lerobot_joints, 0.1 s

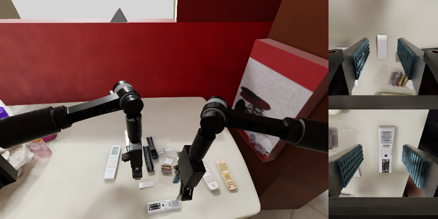R joints -8 70 -88 89 78 148, 372 -49 120, -3 19 -98, -99 -17 0, 54. L joints 3 81 -69 94 -92 20, 443 113 120, 0 7 -100, 99 17 1, 40. Torso joints 270. Base. Camera 108 1 730, 77 0 -64, 0 -100 0
{"right_j1.pos": -7.6, "right_j2.pos": 69.9, "right_j3.pos": -88.4, "right_j4.pos": 88.7, "right_j5.pos": 77.5, "right_j6.pos": 147.9, "right_grip.pos": 64, "left_j1.pos": 2.7, "left_j2.pos": 81.0, "left_j3.pos": -69.4, "left_j4.pos": 94.2, "left_j5.pos": -92.4, "left_j6.pos": 19.9, "left_grip.pos": 48, "t1.pos": 270.0, "forward.pos": 0.0, "left.pos": 0.0, "turn_left.pos": 0.0}

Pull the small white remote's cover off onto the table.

{"done": true}
